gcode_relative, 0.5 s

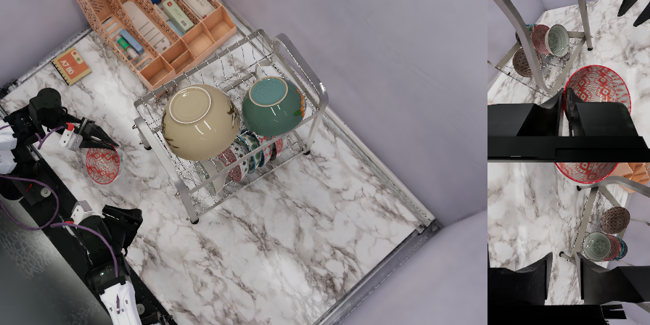R 147 -43 171, 45 56 -70, 77 16 62, 39. L 229 141 168, 38 -91 -16, -90 -33 -27, 9. Camera 222 -401 1592, 16 19 -97, 75 -66 0

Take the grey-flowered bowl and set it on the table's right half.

T1 G91 G1 X0.0 Y0.0 Z0.0 A0.0 B0.0 C0.0 S38.2
T2 G91 G1 X17.4 Y-66.7 Z1.9 A-3.2 B5.2 C6.1 S0.0
